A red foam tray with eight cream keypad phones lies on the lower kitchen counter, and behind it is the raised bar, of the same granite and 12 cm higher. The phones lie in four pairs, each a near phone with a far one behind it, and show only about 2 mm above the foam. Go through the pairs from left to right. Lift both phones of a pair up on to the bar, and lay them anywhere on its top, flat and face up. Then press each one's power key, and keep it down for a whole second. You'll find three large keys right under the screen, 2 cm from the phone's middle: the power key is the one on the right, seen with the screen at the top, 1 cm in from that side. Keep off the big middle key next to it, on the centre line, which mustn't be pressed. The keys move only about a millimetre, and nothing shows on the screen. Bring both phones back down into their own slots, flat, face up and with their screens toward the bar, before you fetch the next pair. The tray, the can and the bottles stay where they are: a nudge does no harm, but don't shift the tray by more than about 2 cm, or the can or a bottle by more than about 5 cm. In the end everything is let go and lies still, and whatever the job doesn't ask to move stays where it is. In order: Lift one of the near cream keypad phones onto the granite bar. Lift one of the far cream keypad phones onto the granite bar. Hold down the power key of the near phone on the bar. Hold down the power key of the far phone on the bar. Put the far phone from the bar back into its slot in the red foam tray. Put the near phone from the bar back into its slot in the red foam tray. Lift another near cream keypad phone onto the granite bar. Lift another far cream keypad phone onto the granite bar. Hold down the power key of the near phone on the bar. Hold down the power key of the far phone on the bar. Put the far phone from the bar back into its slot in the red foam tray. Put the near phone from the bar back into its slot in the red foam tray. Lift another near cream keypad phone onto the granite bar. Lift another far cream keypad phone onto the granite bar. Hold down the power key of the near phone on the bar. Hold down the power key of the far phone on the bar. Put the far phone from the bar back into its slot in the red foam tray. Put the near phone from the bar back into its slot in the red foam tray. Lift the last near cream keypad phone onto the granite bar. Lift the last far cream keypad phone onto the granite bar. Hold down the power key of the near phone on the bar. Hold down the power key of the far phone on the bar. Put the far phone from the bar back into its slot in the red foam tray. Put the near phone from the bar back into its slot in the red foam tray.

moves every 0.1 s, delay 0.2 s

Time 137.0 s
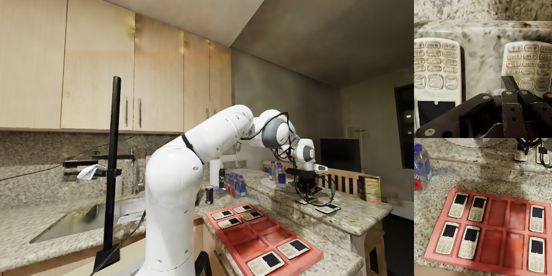C497 R643583421500600500459500591000e545488359

R501496502
R501496502
R501496502
R500496501
R500497501
R499498501
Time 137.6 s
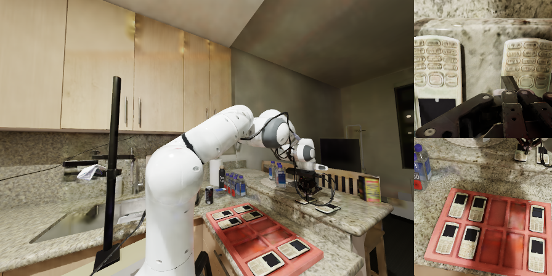C497 R644582421500600500460500592000e545488359

R499499501
R498499501
R498499501
R498499501
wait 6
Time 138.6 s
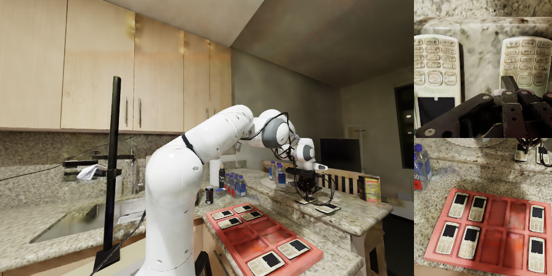C497 R644581421500600501460499592000e545488359

hold
hold
hold
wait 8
R500502499
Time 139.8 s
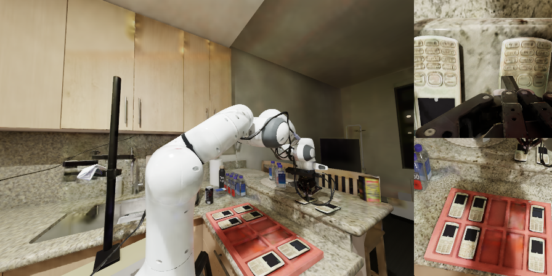C497 R644581421500600501461499592000e545487359

R501504499
R501506499
R501506499
R501507500
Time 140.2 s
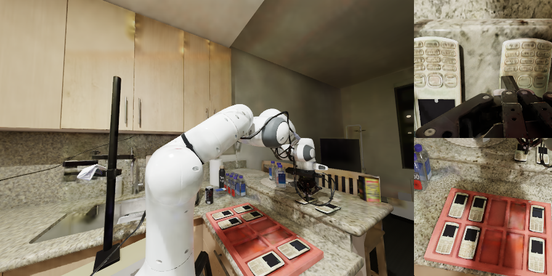C497 R643582421500600501461499592000e545487358

R501507500
R501508501
R501509501
R501515501
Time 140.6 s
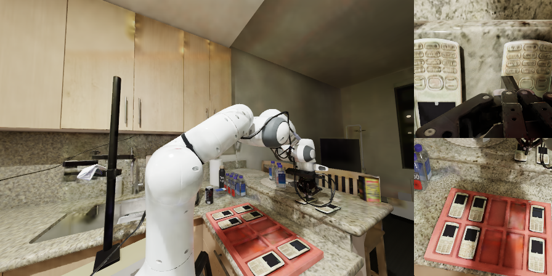C497 R643583421500600501461499592000e545487358

R501520501
R501528501
R501535501
R501535501
R501535501
R501535501
R501535501
R501535501
R501535501
R501535501
R501535501
R501535501
R501535501
R501535501
R501535501
R501514501
R501494501
R502484498
R504474495
R512475471
R519481447
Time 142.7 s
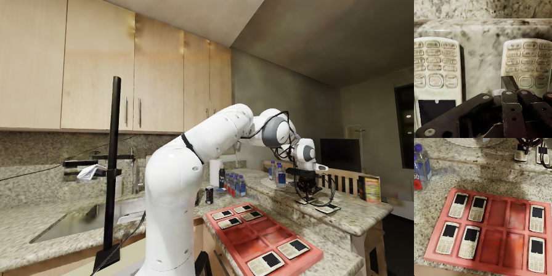C497 R644581421501600501461499592000e545486358

R521493436499499502500
R519504435499499503500
R512512454499498503500
R506517473499498502500
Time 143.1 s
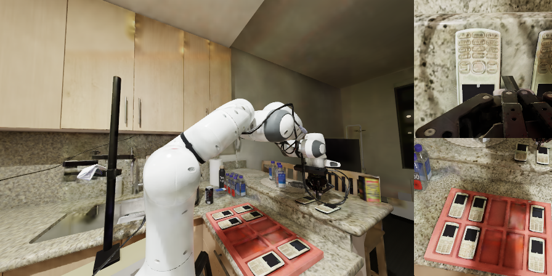C497 R650575408502600502462499592000e545483353

R501517491
R501516501
R502512504
R504509504
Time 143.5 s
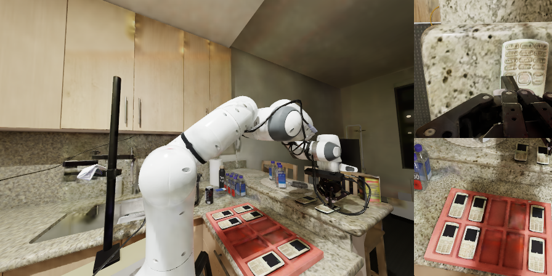C497 R652579398499600502462498593000e547482348

R505507504
R505506503
R505506503
R505506503
R505505503
R505504502
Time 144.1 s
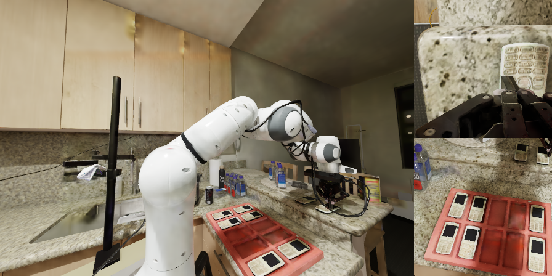C497 R651580398499600502462498592000e547482348

R505502502
R505500501
R504499501
R503499500
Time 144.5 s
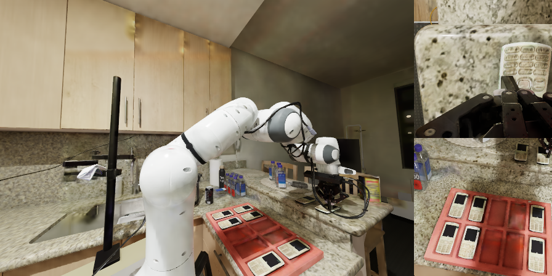C497 R652582398499600501460499592000e547484349

hold
hold
R497499499
R497499499
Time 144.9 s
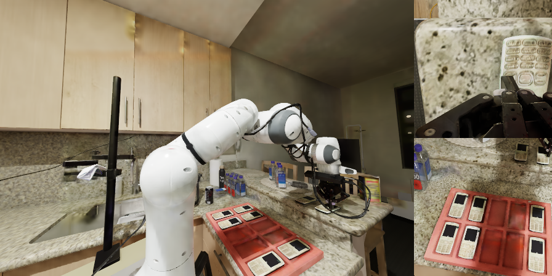C497 R653582399500600501461499592000e548485349

R497499499
R497499499
R498499499
R498499499
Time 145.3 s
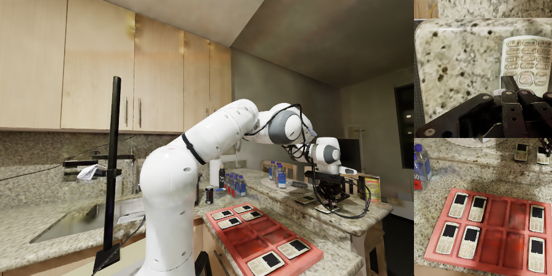C497 R653582399500600501461499592000e548485349

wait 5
R499500500
R499502500
R499504500
R499505500
R499506500
R499508500
R499510500
R499512500
R500517500
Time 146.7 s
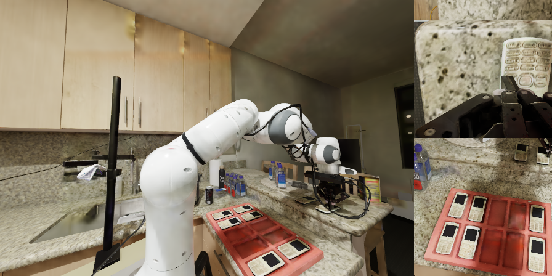C497 R653582399500600501461499592000e548485349

R500521500
R501527500
R501535500
R501534500
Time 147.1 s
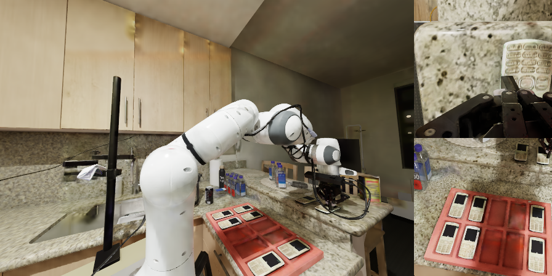C497 R652583398499600501461499592000e548485349

R501534500
R501534500
R501534500
R501534500
R501534500
R501534500
R501534500
R501534500
R501534500
R501534500
R501534500
R501514500
R501494500
R500487500
R499481499
R498481499500500499540
R498484499500500500540
R494491503499500500540
R490496507499500500540
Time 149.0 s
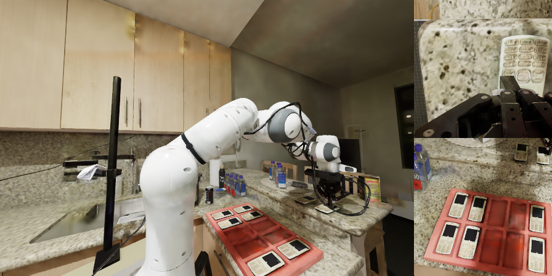C497 R653579399500600501461499592002e547484349

R488502512499500500540
R486506514499500500540
R488510509499501500540
R492514504500501500536
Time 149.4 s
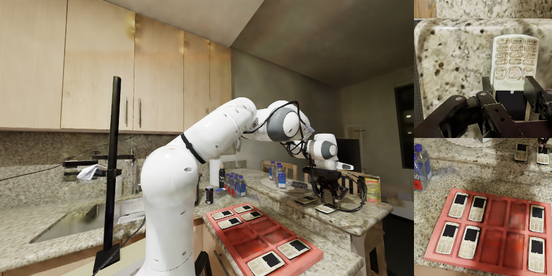C497 R652577401500600501459499591045e546483350

R496516499500502499527
R499518498500502499517
R501518499500502498508
R503517500501502498500
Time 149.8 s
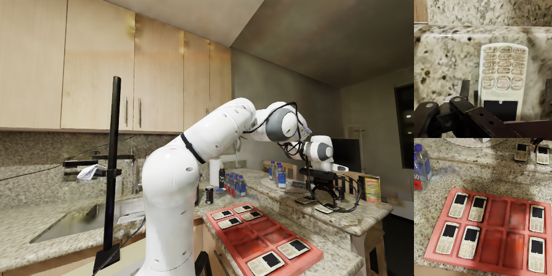C497 R649580403498600500459499591082e546483351

R504514500501502498500
R504510500501502498500
R504508500501502497500
R505506501501502497500
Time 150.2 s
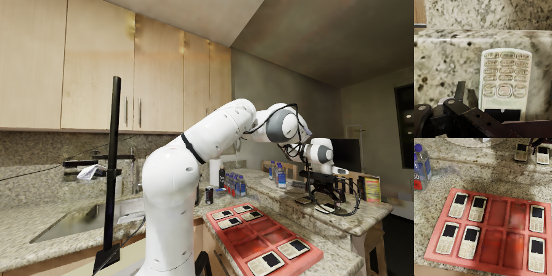C497 R648583403497600500459499591086e546484351

R504506501501502497500
R503506500501502498500
R502505500
R501504499
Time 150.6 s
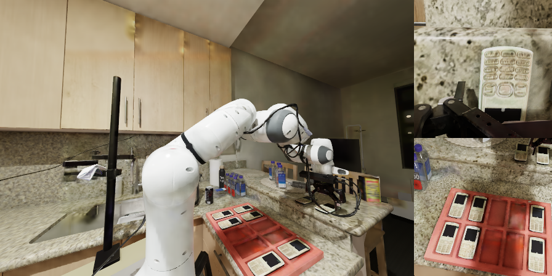C497 R649583403499600501459499591086e546484351

R501502499
hold
hold
hold
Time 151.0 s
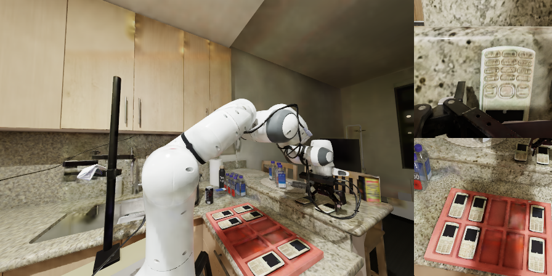C497 R649585403500600501460499592086e546484351

hold
hold
R500499501499500500460
R500499501499500500460
R500499501499500500460
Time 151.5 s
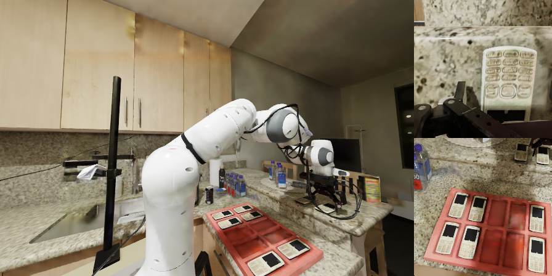C497 R649585403500600501460499592085e547484351

R500499501499500500467
R500499500499500500477
R500500500499500500486
R500500500499500500486
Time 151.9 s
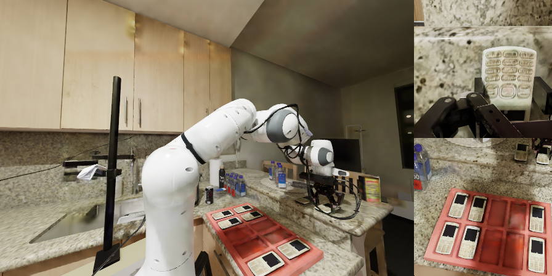C497 R649585403500600501461499592055e547484351

R500499500499500500486
R500488500
R499476500
R481467497
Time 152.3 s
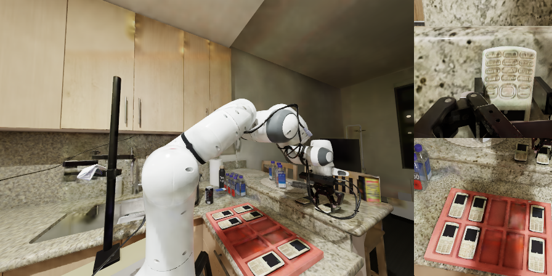C497 R649585403500600501461499592055e546484351

R461461494
R435468490500500500490
R415476486
R399486481
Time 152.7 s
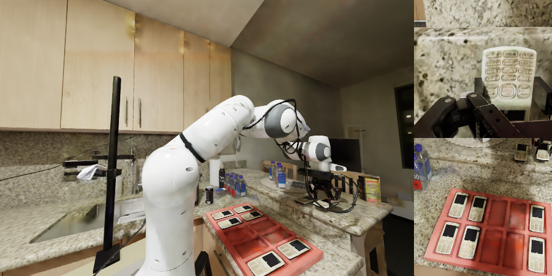C497 R648579404500600501461499592055e545480351

R388493475
R380504470500500501490
R376511468
R380522468501501500490
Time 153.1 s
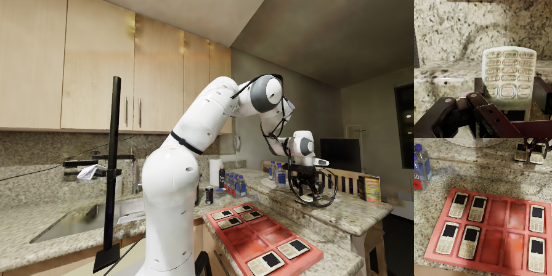C497 R626573405502600501459500591055e531459347

R388526471502502499490
R406536475503502498490
R421545479503502498490
R446547484503502497490
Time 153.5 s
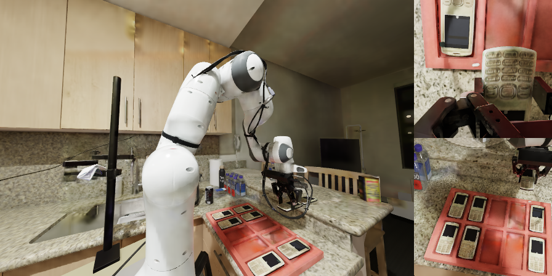C497 R594581399501600500458501591055e518446344

R466546487502502497490
R485539491501501497490
R496534495
R502527497
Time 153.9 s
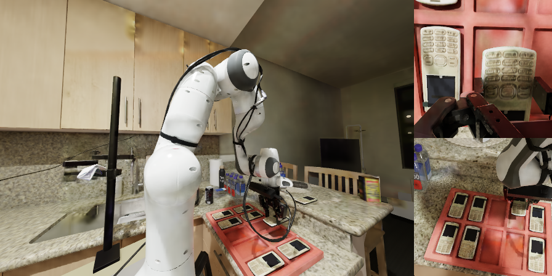C497 R576595395502600501459500591055e516445345

R504522499
R505517499
R506513500
R507510501
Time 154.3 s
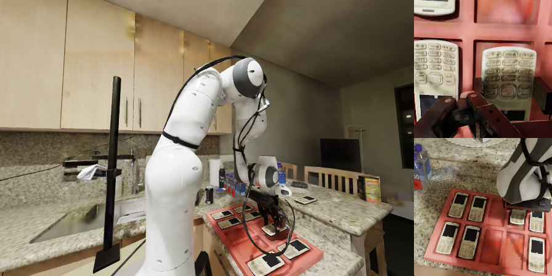C497 R574604394502600501459500591055e520449348

R508508501
R508505501
R508503501
R507502501
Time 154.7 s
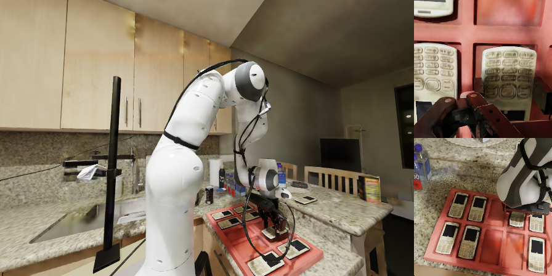C497 R574606394502600501459500591055e522450349

R507501501
R505501500
R503501500
hold
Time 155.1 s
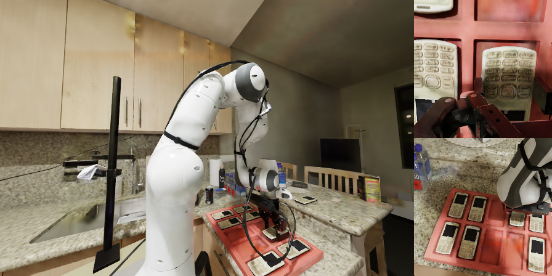C497 R575607394503600502459500591055e522451349

hold
hold
hold
R499501500
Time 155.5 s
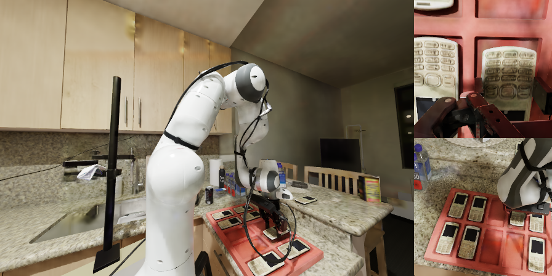C497 R576607394504600502460500591055e522451350

R499503500
R499505500
R499506499
R499506499
R499506499
R499505500
R500504500
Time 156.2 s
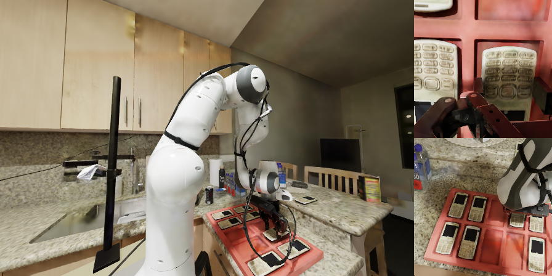C497 R576609394503600502459500591055e523452350

R500503500
R500503500
hold
hold
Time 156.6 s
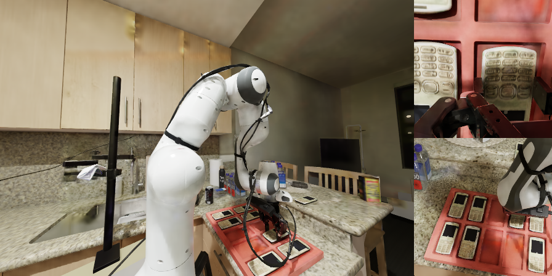C497 R575610394503600502459500591055e524453351

hold
hold
hold
R500499500500500500531
R499498500500500500531
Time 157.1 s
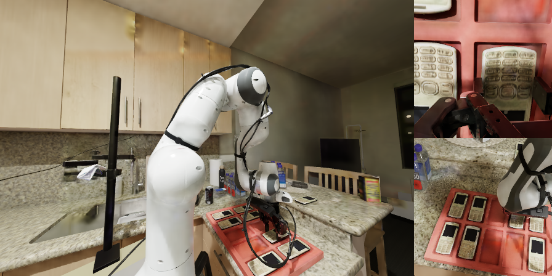C497 R575610394503600502459500591055e524453351

R499486500500500500531
R499475499500500500522
R506452502500500501512
R511432504
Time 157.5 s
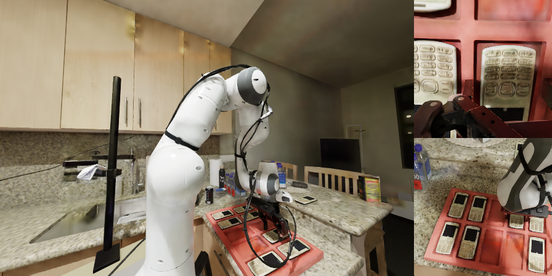C497 R576610394504600502459500591078e523452351

R528423511499501503500
R543423517499500503500
R556436525499499504500
R563450531500499505500
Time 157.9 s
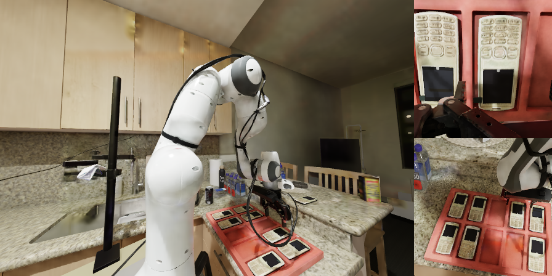C497 R583594398505600502461500592086e518447347

R569465536500499506500
R573477541501499506500
R576490543501499507500
R578499545501498507500
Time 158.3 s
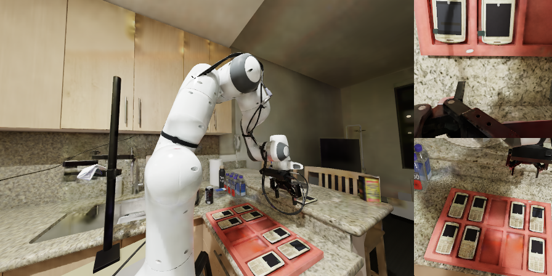C497 R603576406507600500461503592086e519448347

R574508544501498507500
R571513543501498506500
R560521537501498506500
R551527532501498505500
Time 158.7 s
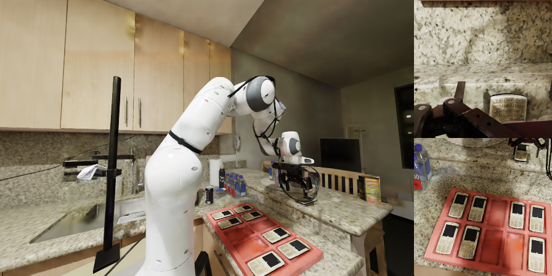C497 R625572416505600500462502592086e531461352

R534529522501498504500
R520529515501497504500
R510522508501497503500
R504514505501497503500
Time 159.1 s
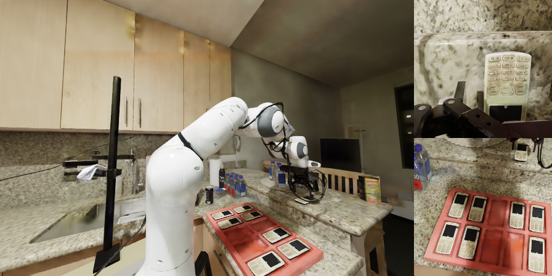C497 R638580424503600500462501593086e541480359

R501506502501498503500
R500500501501498503500
R499498500501498503500
R497498500500498503500
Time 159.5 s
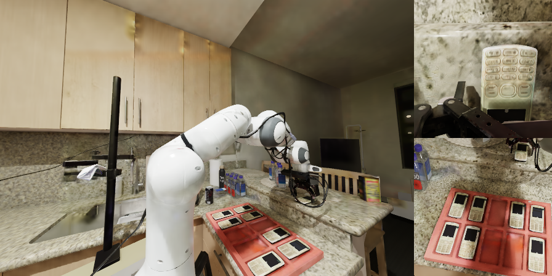C497 R641585425502600500462501592086e543487361

R496498499500497503500
R496499499500497503500
R497499500501498503500
R498500501
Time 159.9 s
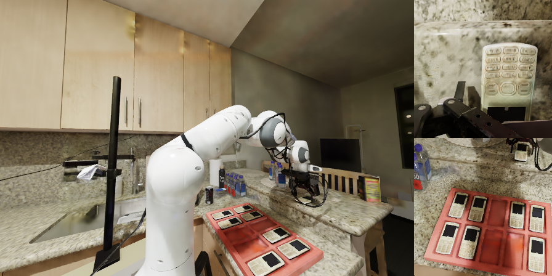C497 R641585425502600500461501592086e543487361

R498500501
hold
hold
hold
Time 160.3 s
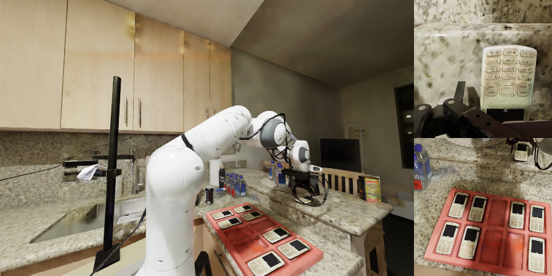C497 R640584425500600500460500592086e544488361

hold
hold
R500500499500500500460
R500500500500500500460
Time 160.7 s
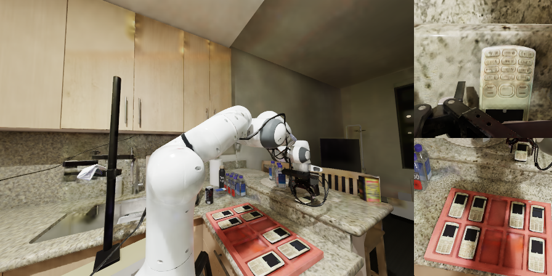C497 R640585426500600501460499592086e544488361

R500500500500500500460
R500500500500500500467
R500500500500500500477
R500500500500500500486
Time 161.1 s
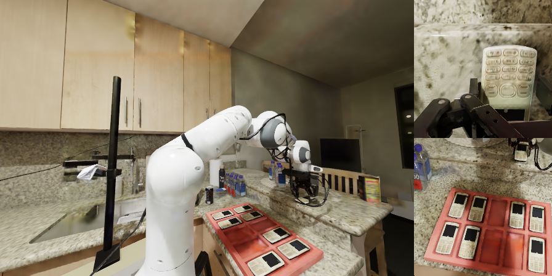C497 R640585425500600501460499592059e544488361

R500500500500500500486
R500500500500500500486
R499489500
R499478500
R485469494
R470462487
R449467478
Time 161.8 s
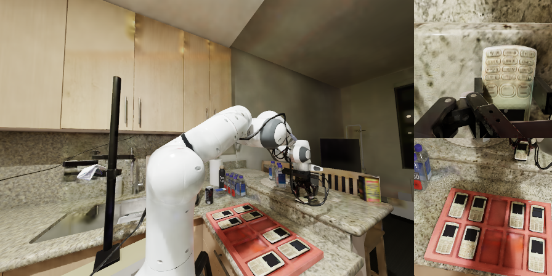C497 R641583425500600501460499592055e543486360

R433474469
R418483461
R407490454
R396496448
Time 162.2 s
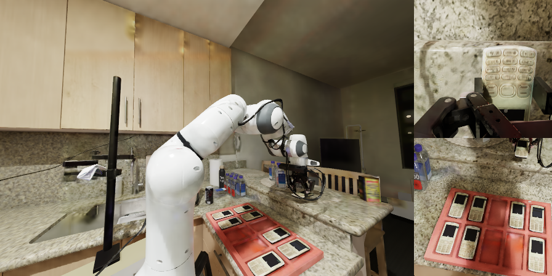C497 R633575423500600501459499591055e538474357

R387503442
R382511439
R382515439
R389514441500503498490
